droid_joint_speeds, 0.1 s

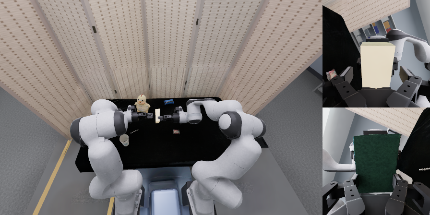R joints -43 29 49 -132 79 107 -128, 466 35 248, -6 100 1, 39 3 -92, 56. L joints 8 16 5 -133 -83 86 39, 487 96 259, 8 -100 -3, -40 -6 91, 85. Camera -120 33 1109, 63 -1 -78, -1 -100 1

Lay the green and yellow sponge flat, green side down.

[-0.01, -0.09, 0.01, -0.07, 0.01, 0.04, 0.02, 0.81, 0.00, 0.04, 0.00, 0.03, 0.00, -0.06, 0.01, 0.00]
